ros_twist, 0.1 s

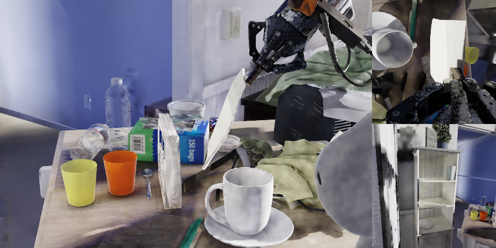R 301 -294 305, 54 26 -80, 74 31 60, 2. Camera -18 543 516, 45 -83 -32, -88 -47 0

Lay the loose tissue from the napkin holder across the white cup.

twist: {linear: {x: -0.021, y: 0.009, z: -0.028}, angular: {x: 0.07, y: -0.07, z: -0.04}}
gripper: {position: 0.000}
